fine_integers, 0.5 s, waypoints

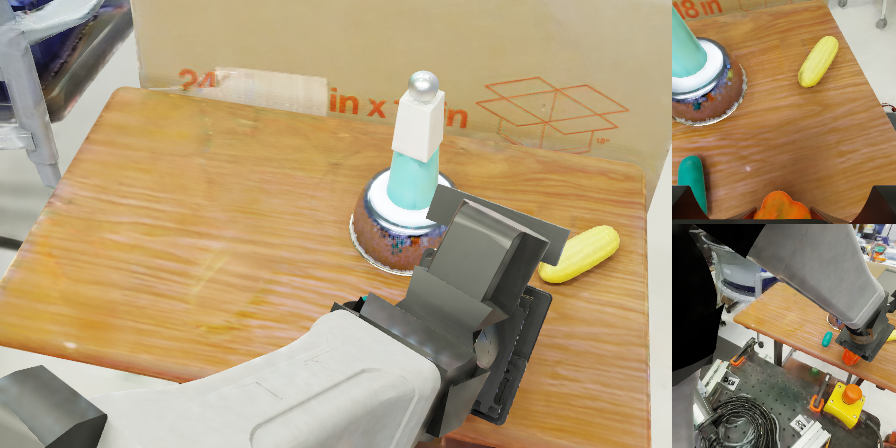R 436 -151 45, 67 -14 -73, -20 -98 0, 44. Camera 80 -147 639, 62 17 -77, 27 -96 0
43616,-15079,4463,28387,-2818,11285,4408

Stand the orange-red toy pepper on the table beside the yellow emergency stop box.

43741,-15163,4558,28333,-2812,11358,3979
